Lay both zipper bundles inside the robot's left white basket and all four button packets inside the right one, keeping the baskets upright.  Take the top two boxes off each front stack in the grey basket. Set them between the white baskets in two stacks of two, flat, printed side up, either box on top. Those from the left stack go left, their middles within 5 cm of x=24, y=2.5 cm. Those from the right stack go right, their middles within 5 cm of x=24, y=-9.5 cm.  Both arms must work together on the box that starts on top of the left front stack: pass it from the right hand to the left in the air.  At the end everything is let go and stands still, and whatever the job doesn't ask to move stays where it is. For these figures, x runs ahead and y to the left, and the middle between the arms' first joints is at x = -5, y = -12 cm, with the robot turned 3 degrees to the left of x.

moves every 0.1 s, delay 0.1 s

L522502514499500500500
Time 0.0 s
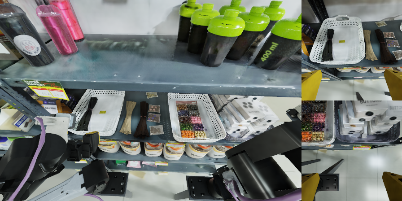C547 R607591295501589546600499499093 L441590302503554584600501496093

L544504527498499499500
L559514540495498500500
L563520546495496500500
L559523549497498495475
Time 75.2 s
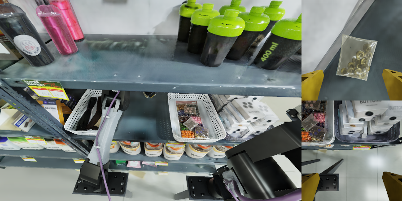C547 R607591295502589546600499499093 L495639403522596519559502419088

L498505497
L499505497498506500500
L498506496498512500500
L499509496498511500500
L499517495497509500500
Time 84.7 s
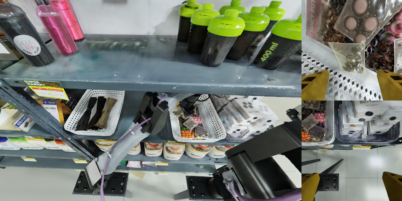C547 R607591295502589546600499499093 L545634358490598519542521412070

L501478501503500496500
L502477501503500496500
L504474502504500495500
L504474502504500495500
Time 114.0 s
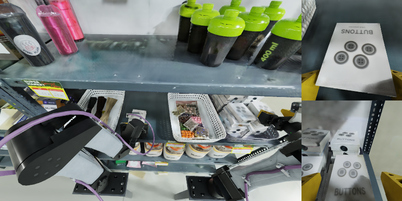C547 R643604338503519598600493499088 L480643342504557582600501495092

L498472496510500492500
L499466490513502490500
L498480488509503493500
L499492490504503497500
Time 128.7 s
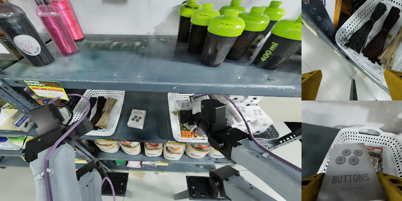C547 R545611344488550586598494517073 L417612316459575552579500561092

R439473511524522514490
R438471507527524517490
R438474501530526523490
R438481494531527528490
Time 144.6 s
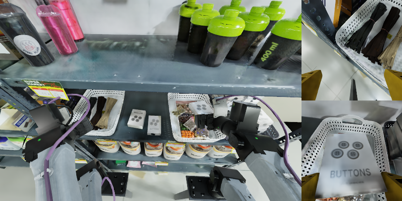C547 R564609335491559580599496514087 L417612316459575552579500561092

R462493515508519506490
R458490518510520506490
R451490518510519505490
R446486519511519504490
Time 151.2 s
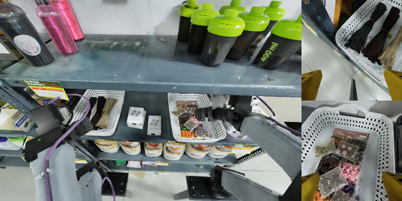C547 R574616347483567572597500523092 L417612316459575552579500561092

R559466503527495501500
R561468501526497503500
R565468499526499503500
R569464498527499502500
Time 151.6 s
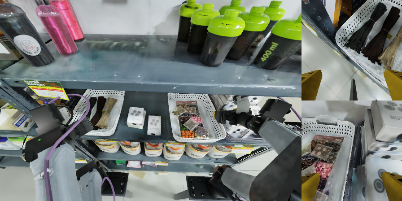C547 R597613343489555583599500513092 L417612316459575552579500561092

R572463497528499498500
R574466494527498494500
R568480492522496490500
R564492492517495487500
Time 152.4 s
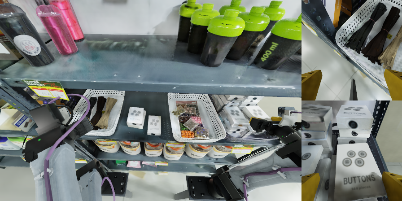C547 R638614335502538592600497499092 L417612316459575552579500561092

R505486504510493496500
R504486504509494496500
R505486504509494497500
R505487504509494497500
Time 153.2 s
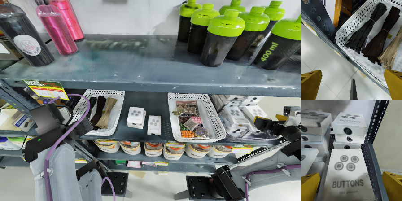C547 R641612336500531595600492503092 L417612316459575552579500561092

R497499500
R498501500
R499503499
R499503499
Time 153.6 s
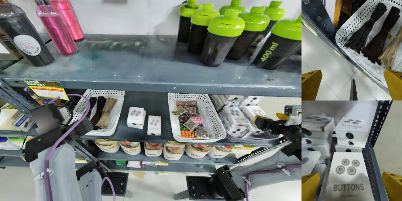C547 R641610336498529596599491505092 L417612316459575552579500561092

R499503499
R499503499
R500503499
R500503499
R500503499
R499503499
R499503501
R499503503
R499509503498501503500
R499516502498501505500
R499521502497501506500
R499523501497501507500
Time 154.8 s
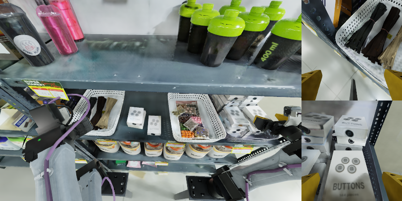C547 R641612336497529596600494505092 L417612316459575552579500561092

R498519502497501506500
R498516501497501505500
R498510502498501503500
R498507501498501502500
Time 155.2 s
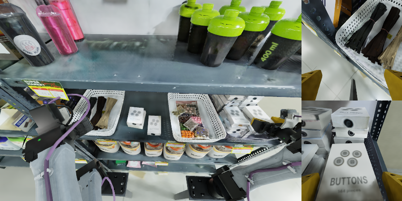C547 R641617336495531595600499505092 L417612316459575552579500561092

R498505502
R498504501
R498505501499501502460
R499505501499501502460
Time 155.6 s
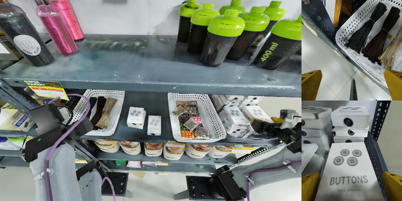C547 R641618336495531595600499505085 L417612316459575552579500561092

R499504501499501501460
R499504501498501502460
R499504500498501502460
R499495500501501502490
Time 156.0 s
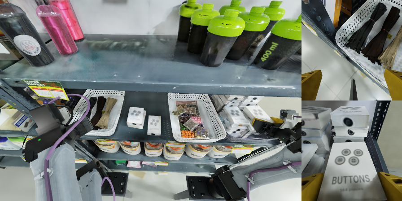C547 R641618336496531595600499505078 L417612316459575552579500561092

R499486499504501502490
R499479498507501501490
R499471496510500501490
R498472497509499500490
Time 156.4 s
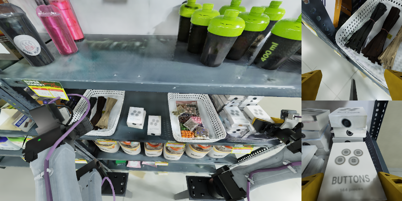C547 R641618336497529596600502503078 L417612316459575552579500561092

R497473497508498498490
R497474498507497496490
R497474498507496495490
R497474498507496495490
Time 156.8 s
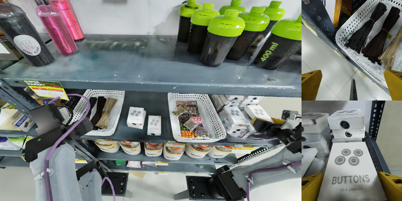C547 R641617336498528596600506501078 L417612316459575552579500561092

R497475499507496495490
R497477499506496495490
R497483500504497495490
R499491501503498497490
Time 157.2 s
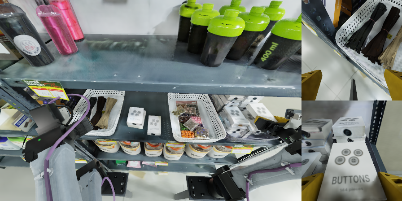C547 R641612336497524597600503503078 L417612316459575552579500561092

R500497501
R501500500
hold
R501502500
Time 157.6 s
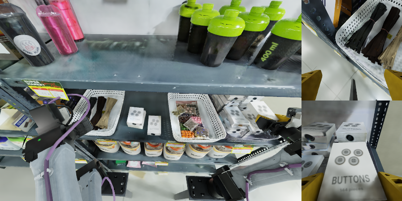C547 R640610336495521598600501505078 L417612316459575552579500561092

R501502500
R501502500
R501502500
R501502500
R501502500
R501502500
R501502500
R484499494491505504490
R467495488484509508490
R445488490481508502490
R433485495480505495490
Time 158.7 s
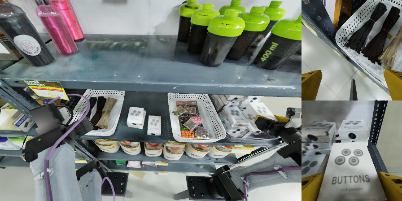C547 R636608333500527596600503499078 L417612316459575552579500561092

R425495502481500493490
R426507502480500494490
R431515499482502495490
R434517498483505495490
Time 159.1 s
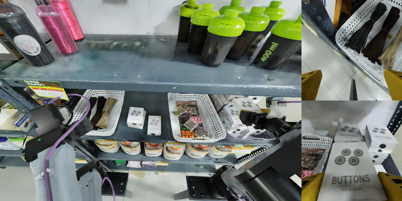C547 R611600335502539592600491502078 L417612316459575552579500561092

R437519499486507499490
R441520501488509502490
R447520503490511505490
R452518504491512506490
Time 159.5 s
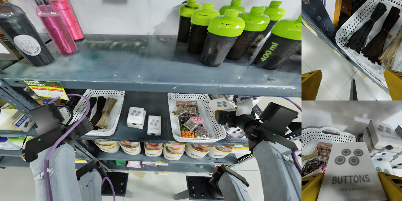C547 R585602338498547588599487509078 L417612316459575552579500561092

R457511505495514506490
R460505506498516506490
R460498507503517506490
R460491509507518507490
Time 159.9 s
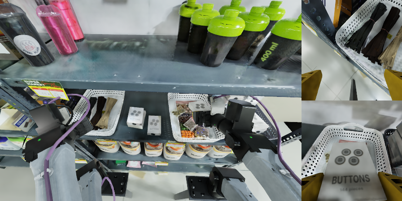C547 R561607339491553584599496514078 L417612316459575552579500561092

R457486511510519507490
R454481513513520507490
R447480511516522509490
R441473511520523512490
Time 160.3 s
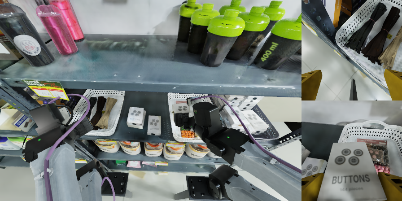C547 R540611338490555583599499513078 L417612316459575552579500561092

R438470509525526519490
R437471507528529526490
R445490499526526522490
R451507493524523517490
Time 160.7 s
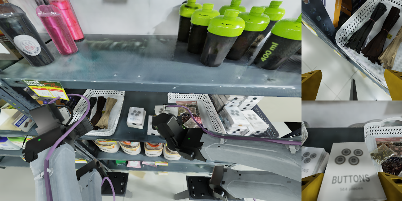C547 R515615336494546589600506503078 L417612316459575552579500561092

R474517493519518506490
R491521497514514497490
R503508502512512496490
R504500504510510496490
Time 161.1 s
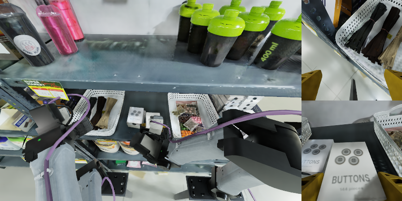C547 R505628332501539592600507496078 L417612316459575552579500561092

R503495505509508496490
R502495504509507496490
R503497503508506494490
R503498503507506494490
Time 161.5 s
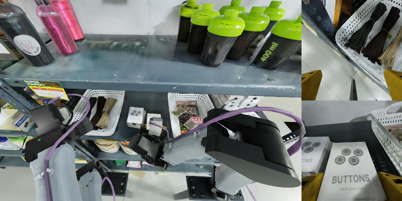C547 R505630333505537593600505492078 L417612316459575552579500561092

R503500502506505493490
R504502501505504493490
R504502500504504492490
R504503500504503492490
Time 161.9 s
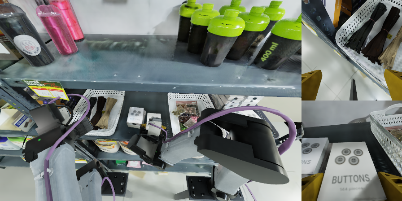C547 R505631334507535593599505490078 L417612316459575552579500561092

R505503500503503492514
R505503499503503492514
R505502499503502492513
R505501499503502493500
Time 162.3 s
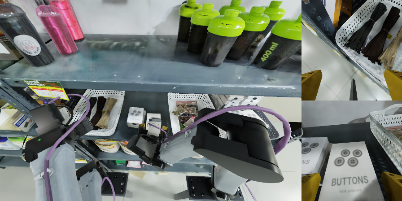C547 R505632334508535593599504490090 L417612316459575552579500561092

R504500499503502493500
R504500499503502493500
R504490499504502497500
R504478499505502501500
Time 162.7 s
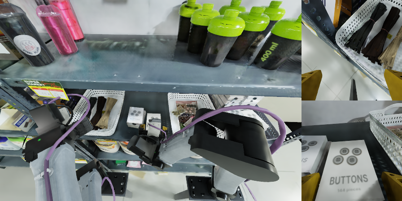C547 R505633334509535593599502489090 L417612316459575552579500561092

R502470495506500505500
R502463490506498508500
R503471490505498506500
R507484493503500501500
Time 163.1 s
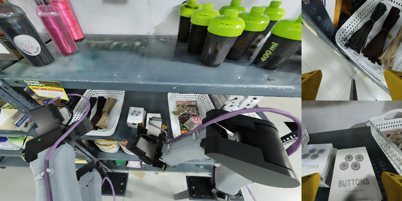C547 R504625332505531595599510491090 L417612316459575552579500561092

R509496496501501497500
R510499497501501496500
R509499497501501497500
R509498497501501497500
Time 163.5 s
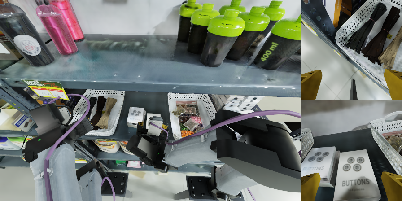C547 R504623332504530595599512492090 L417612316459575552579500561092

R507498498
R505497499
R503498499
hold
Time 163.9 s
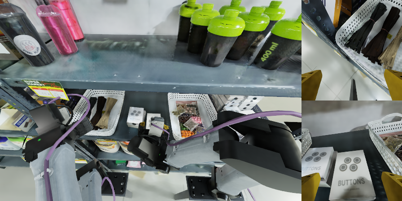C547 R505623331505529595599510491090 L417612316459575552579500561092

hold
hold
hold
R503489488501496504500
R505478476502491508500
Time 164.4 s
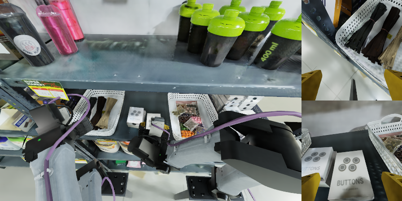C547 R506623331505529596599510491090 L417612316459575552579500561092

R507469466503487514500
R506466465504486517500
R505474471503488515500
R503480476502490513500
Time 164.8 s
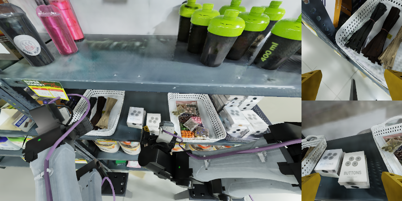C547 R509613320488525596597525506090 L417612316459575552579500561092

R501489487501494507500
R500496494500497503500
R499502500
R498504500
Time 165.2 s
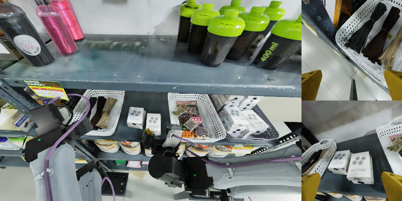C547 R509608315479521596593535513090 L417612316459575552579500561092

R498503500
R498503500
R498503500
R498503500
R498503500
R498502500
hold
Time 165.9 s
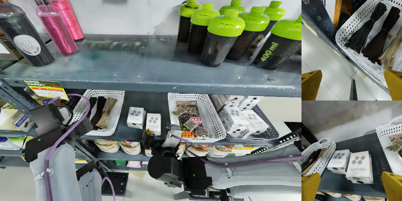C547 R509609315480522595594533513090 L417612316459575552579500561092

hold
hold
hold
hold
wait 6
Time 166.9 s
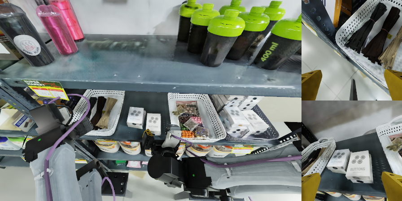C547 R509609315479522595594533513090 L417612316459575552579500561092

hold
hold
hold
hold
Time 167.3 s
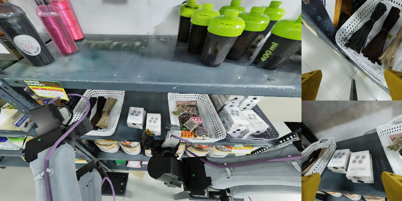C547 R509609315479522595593533513090 L417612316459575552579500561092

done
